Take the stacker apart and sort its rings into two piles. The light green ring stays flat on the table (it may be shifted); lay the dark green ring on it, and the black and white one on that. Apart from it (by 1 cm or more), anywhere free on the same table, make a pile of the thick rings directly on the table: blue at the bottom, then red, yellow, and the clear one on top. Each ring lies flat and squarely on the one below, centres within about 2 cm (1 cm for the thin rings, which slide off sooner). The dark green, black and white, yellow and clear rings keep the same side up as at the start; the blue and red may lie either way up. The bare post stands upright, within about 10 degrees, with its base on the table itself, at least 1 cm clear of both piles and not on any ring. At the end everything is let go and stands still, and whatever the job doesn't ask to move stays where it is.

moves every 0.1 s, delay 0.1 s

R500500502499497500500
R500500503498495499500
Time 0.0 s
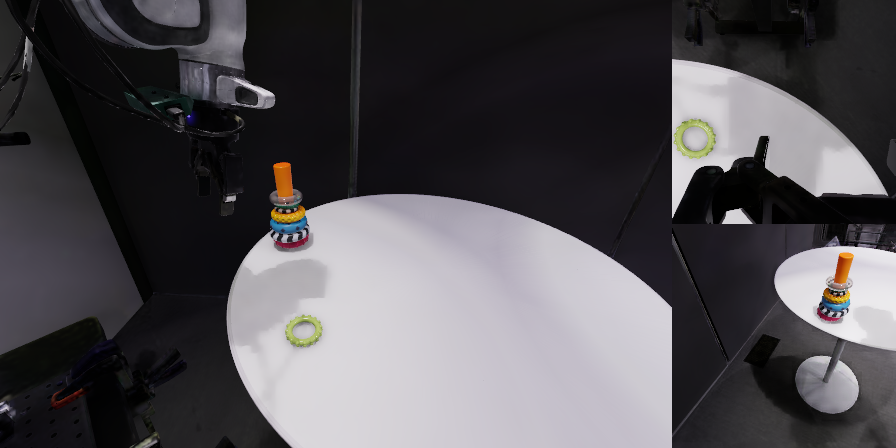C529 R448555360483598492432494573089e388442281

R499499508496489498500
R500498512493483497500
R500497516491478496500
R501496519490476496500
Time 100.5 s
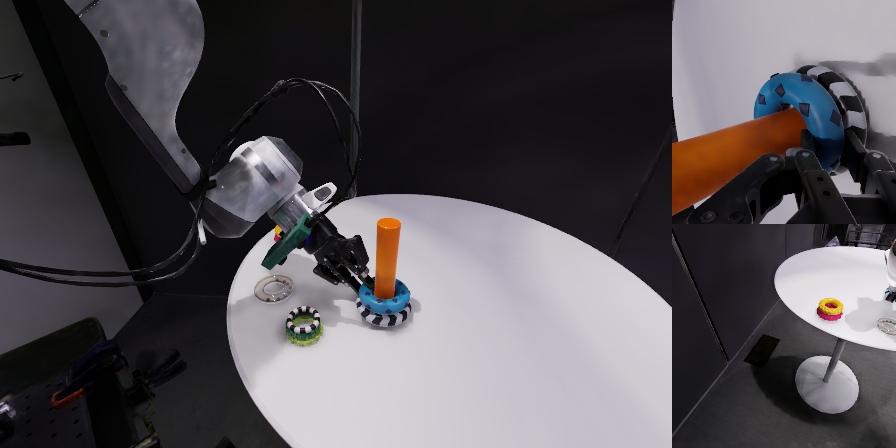C529 R517597355566567468440574530029e425464316

R499501498499499501472
R499501498499499501472
R499501498
R499501498
R499501498
R499501498
R499501498
R499501498
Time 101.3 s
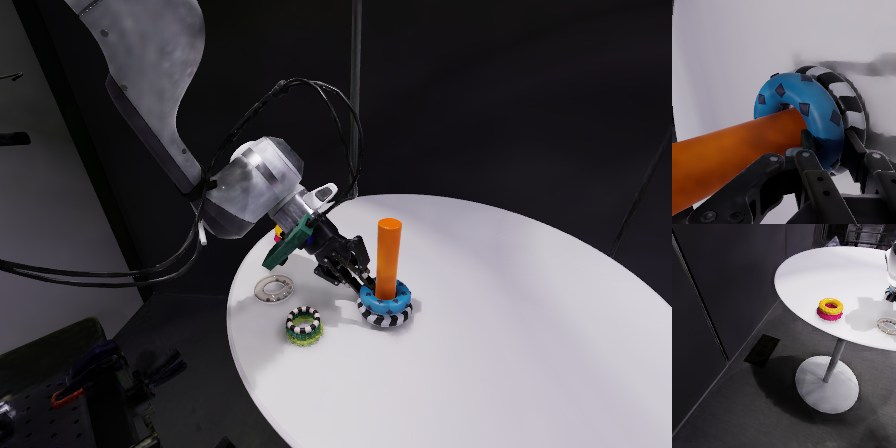C529 R517597355566568468439574529029e425464316

R498501498
R498501498
R498501498
R498494498
R497487498
R496472498
R495457499
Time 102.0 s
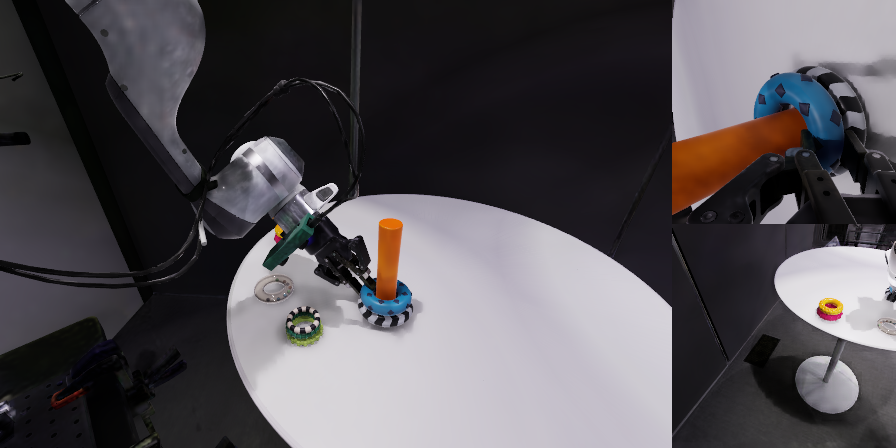C529 R517597355566568468439574528029e425464315

R494440500
R493428500
R491422498
R489420497
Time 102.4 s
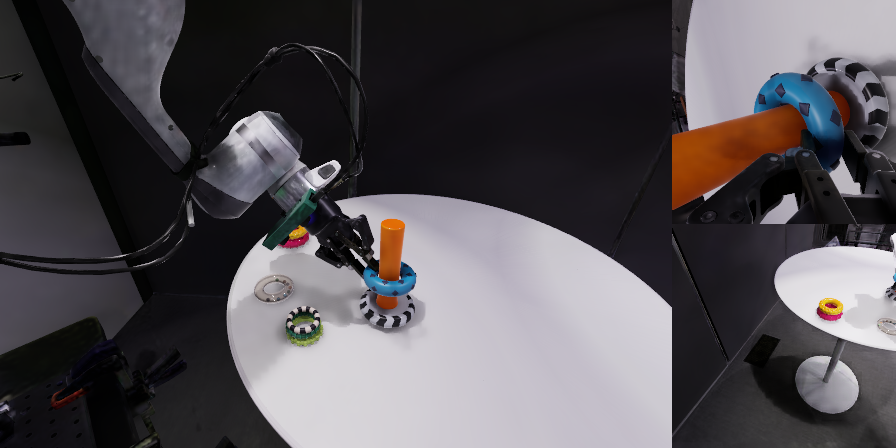C529 R519584356566568469438573529029e420458310

R488422496
R487425496
R487433495
R488441495
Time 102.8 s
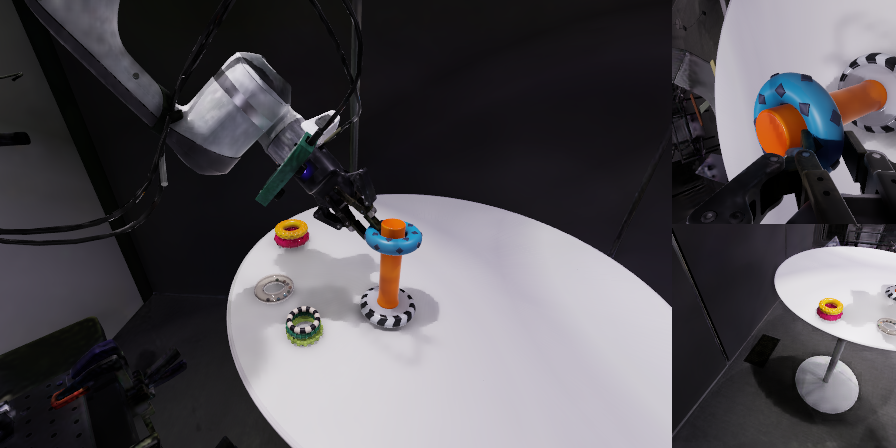C529 R519563357567568469439574529029e412451302

R488456495
R489467495
R489480496
R490488496
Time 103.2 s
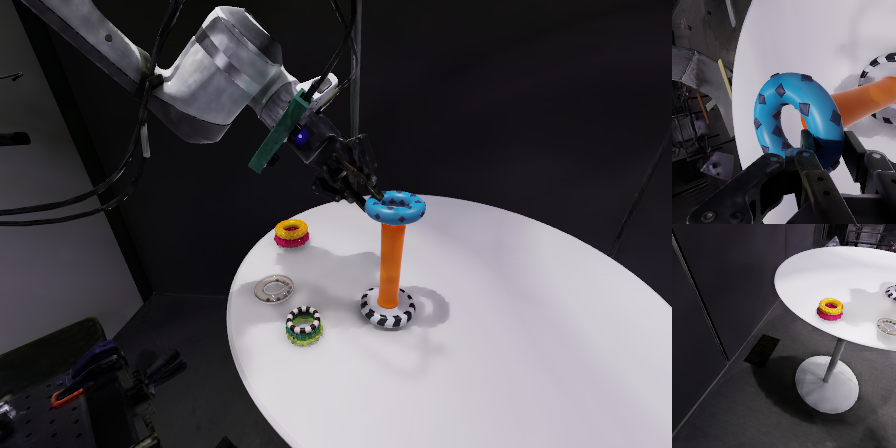C529 R518551356567567469439574528029e407448297

R490492497
R490493497
R491493498
R491492498
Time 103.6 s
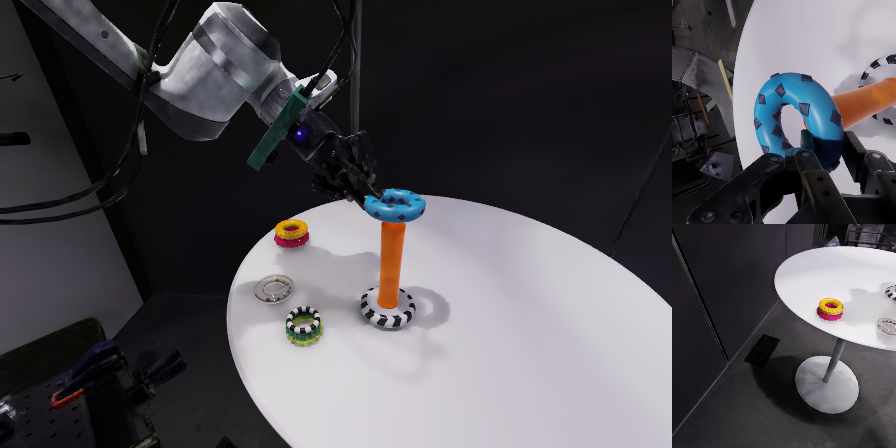C529 R518550356567568469439574528029e407447297

R492492499
R495494499
R497497498
hold
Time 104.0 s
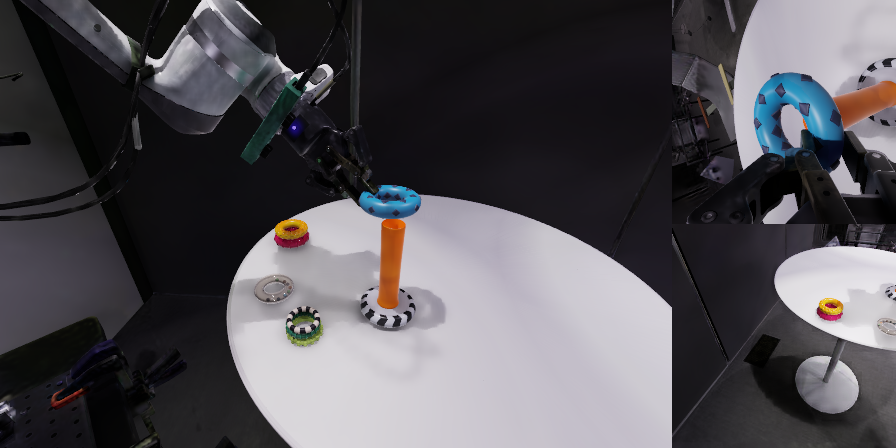C529 R516548356566568468439574529028e405447296

hold
hold
hold
R502501501
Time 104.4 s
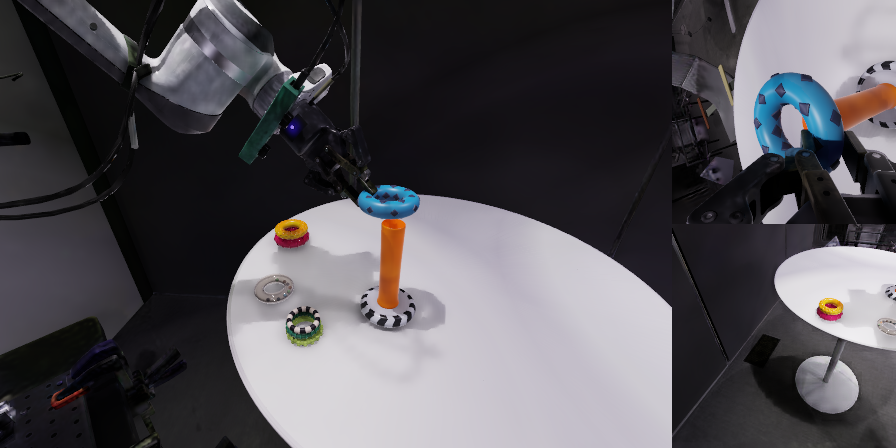C529 R515548355566568468439574529028e405446296

R502501501
R502500501
R502501501
R502501501
R502501501
R501500501
R501500501
R501500502
R501501502
R501500501
R501500501
R496500507501499500490
R491500512501498500490
R481501523501495500490
R471500532500493500490
R469500533500493500490
R466504532500493500490
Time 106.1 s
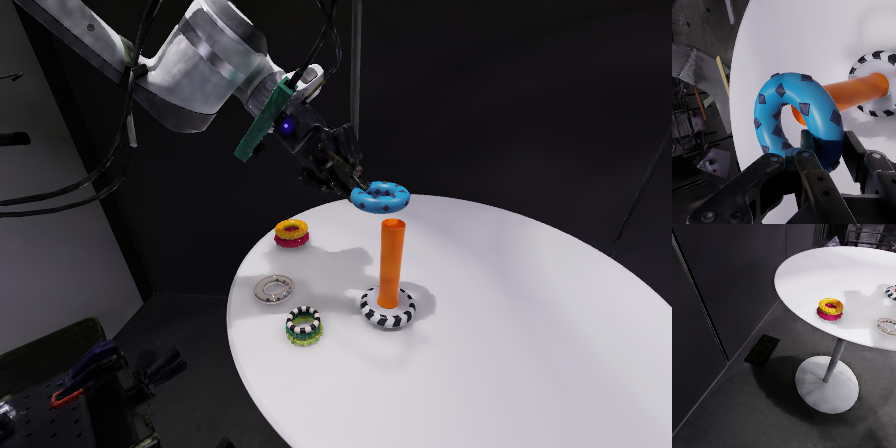C529 R511548361567568471437573526028e404446296

R465507529500493500490
R463509528500493500490
R464517527500494499490
R466524527501494499490
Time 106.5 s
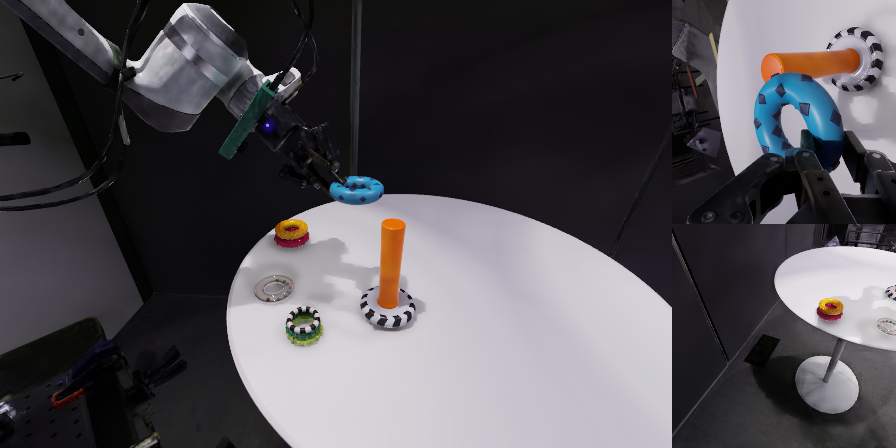C529 R502550371569569477434573520028e403447298

R469529526501494499490
R474535523501495498490
R478540522501495498490
R480543521501495498490
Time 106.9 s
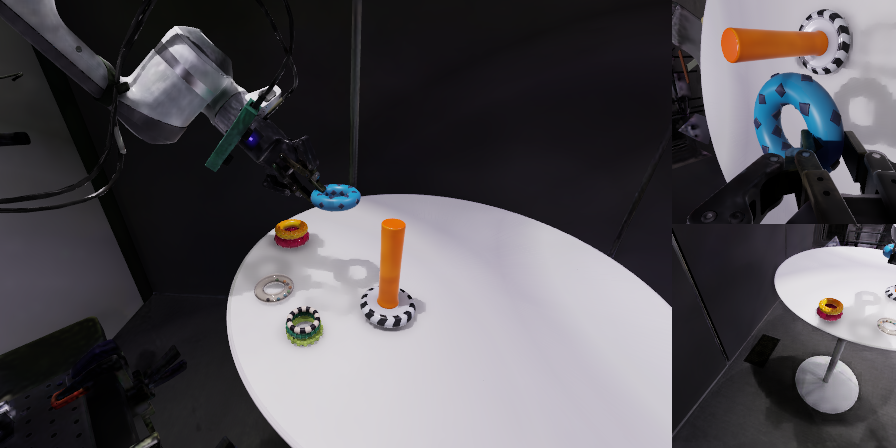C529 R493558379570569480433573516028e403448302

R481545520501494499490
R481545521501494499490
R481544521501494499490
R482543522502495499490
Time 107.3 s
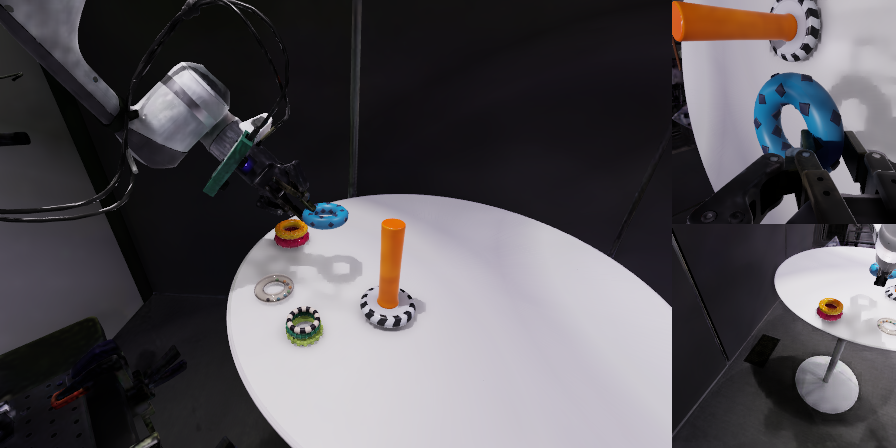C529 R487571384571569484432573512028e406451308

R483543523502495498490
R486539522502495498490
R489540520502496498490
R492539517502497499490
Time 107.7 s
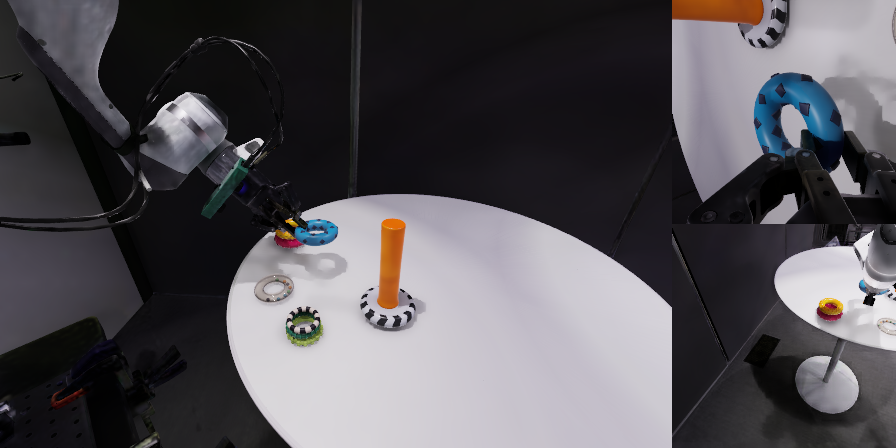C529 R482583388572569487432573509028e409456315

R496531514502498499490
R498528512
R500524510503499499490
R500521509503499499490
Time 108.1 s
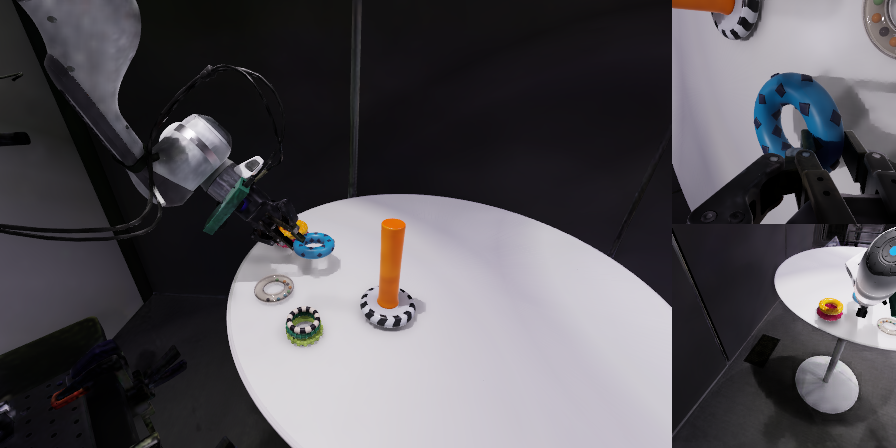C529 R480593390572569488432573508028e411460321

R500518508503499499490
R500515507
R501513507
R501512506
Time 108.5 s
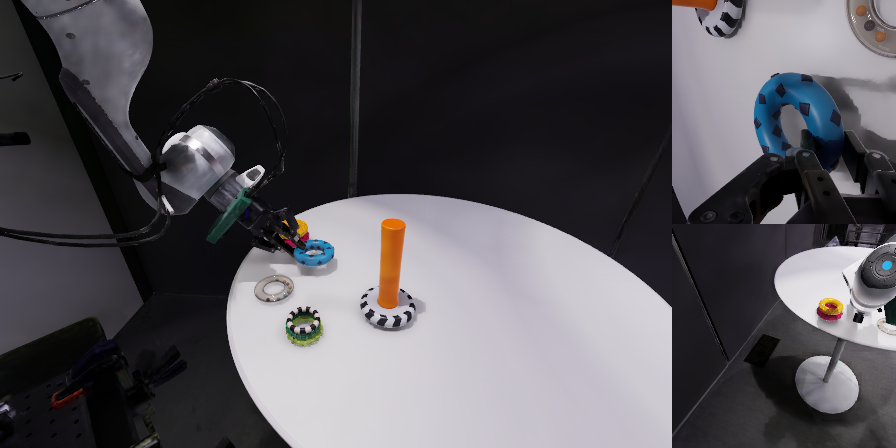C529 R480598390571569488432572508028e413463323

R501510506
R501510505
R501510505
R501508505
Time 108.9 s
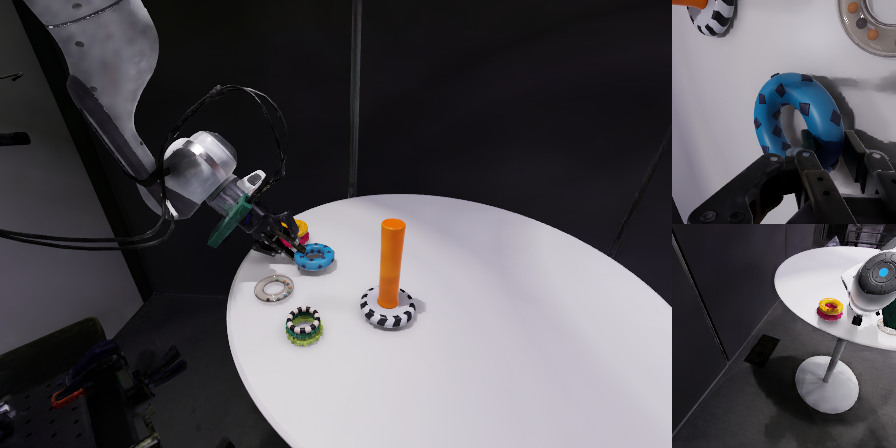C529 R480600390571569488432572508028e414465325

R501505506
R501503506
R501502506
R500501505
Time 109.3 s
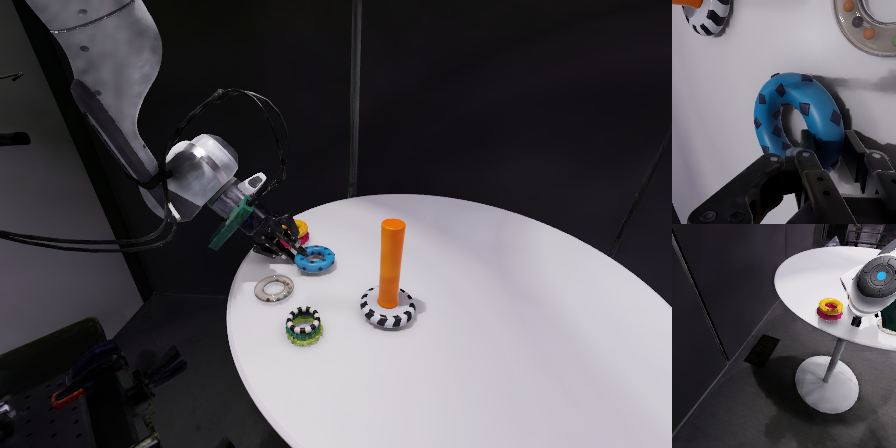C529 R480602390571569488432572508028e414465325

R500501505
R500501504
R500501503
hold
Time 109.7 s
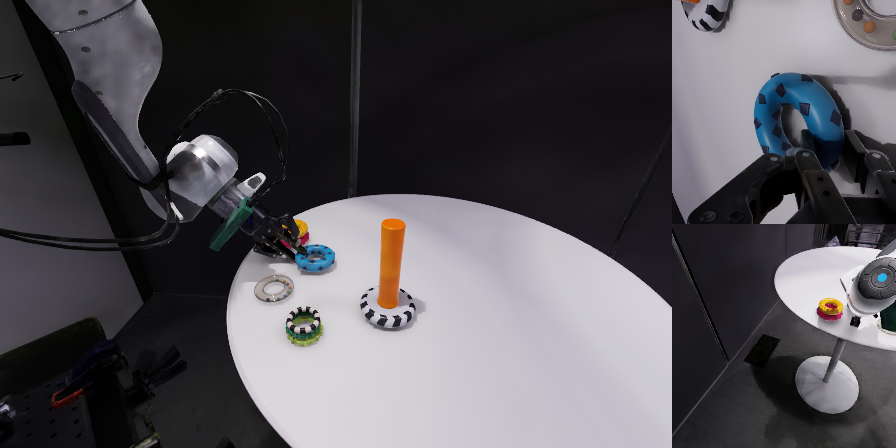C529 R480602391572569490432573509028e414466326

hold
hold
hold
hold
R500500499499500500514
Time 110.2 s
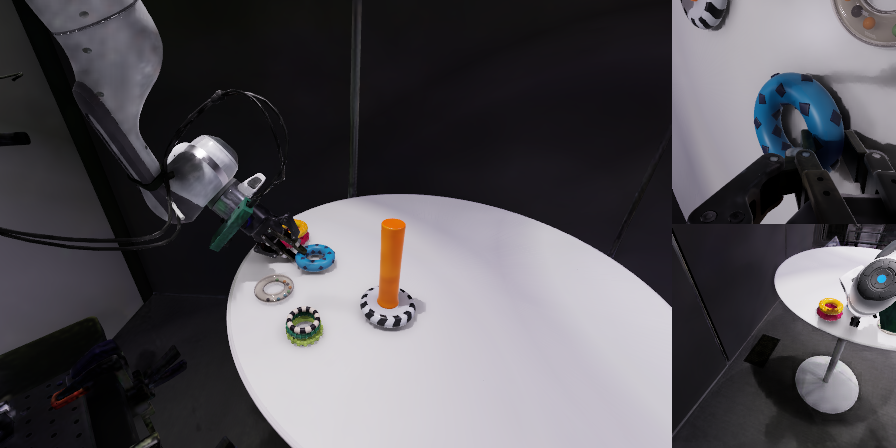C529 R480602392572568490432573509028e414466326

R500500499499500500511
R500500499499500500511
R498501499499500500505
R496503498
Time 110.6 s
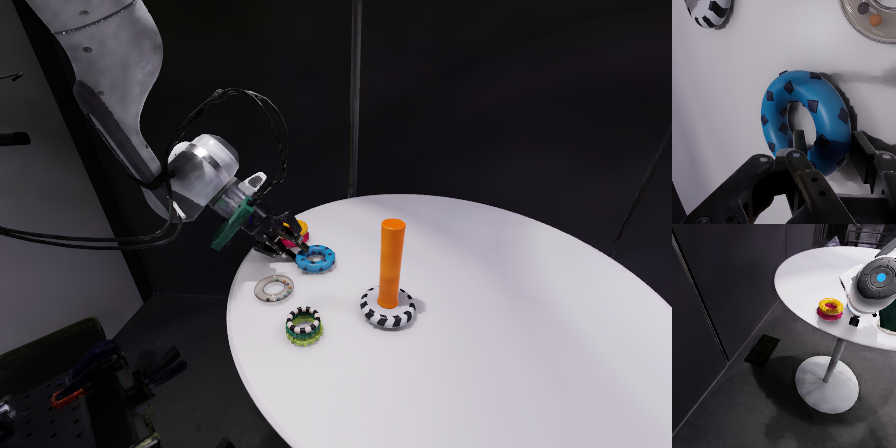C529 R481601392573568490433573509039e414466326

R497503498
R497503497
R497503497
R497503497
R498503497
R498503497
R493497498
R489490499
R479476500
R470462500
R469452501
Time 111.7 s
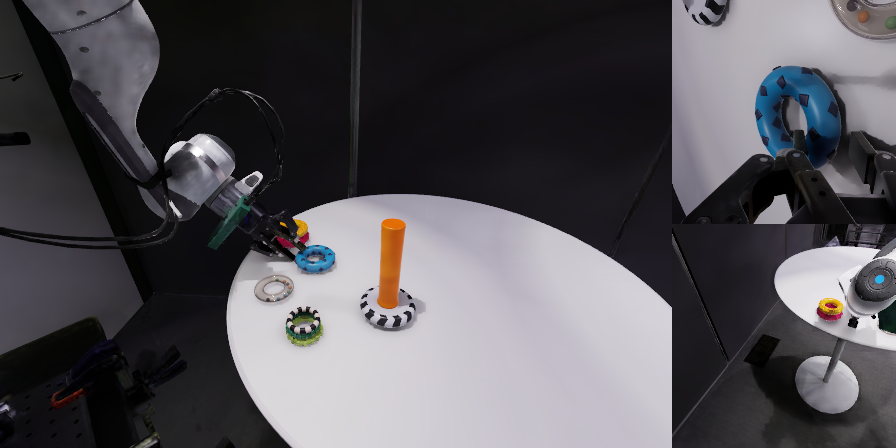C529 R477601393572568490432573509039e412465326

R472446501
R482453500500500502514
R491464499500501504514
R500474500501501511511
